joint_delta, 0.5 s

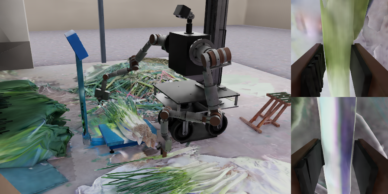R joints -81 47 103 -41 52 60 -89, 513 -724 75, 24 2 -97, 80 -58 18, 29. L joints -76 -89 117 -106 3 92 -38, 286 344 87, 0 0 -100, 0 -100 0, 23. Camera 891 1684 1024, -32 -88 -34, -94 34 0

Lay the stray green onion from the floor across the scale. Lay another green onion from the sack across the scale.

R501492507481464533628471 L479554468431436562556477
